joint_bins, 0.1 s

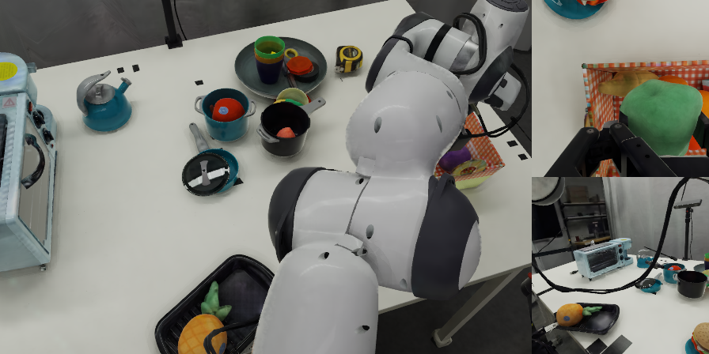R joints -30 51 -23 -64 21 113 44, 550 -538 140, 1 0 -100, 99 -12 1, 58. Camera 38 -3 926, 55 -16 -82, -28 -96 0

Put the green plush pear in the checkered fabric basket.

128 128 128 127 128 128 128 52
